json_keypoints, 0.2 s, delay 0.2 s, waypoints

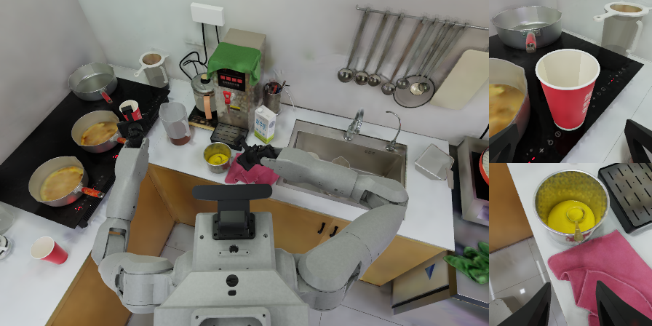R 567 -19 422, 45 49 -74, 73 -69 -1, 37. L 771 476 464, 87 36 -34, 38 -93 0, 90. Camera -164 -28 1492, 55 0 -83, -2 -100 -1
{"right": {"points": [512.2, -77.8, 511.3, 546.0, 0.9, 422.5, 587.6, -38.3, 421.9]}, "left": {"points": [666.8, 433.1, 504.5, 792.2, 425.1, 464.3, 750.6, 526.6, 464.0]}}

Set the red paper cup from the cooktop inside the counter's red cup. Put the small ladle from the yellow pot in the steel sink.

{"right": {"points": [533.8, -68.2, 492.1, 566.0, 10.5, 402.8, 608.0, -28.9, 401.7]}, "left": {"points": [697.3, 452.3, 494.6, 822.7, 444.3, 454.2, 781.0, 546.0, 454.1]}}
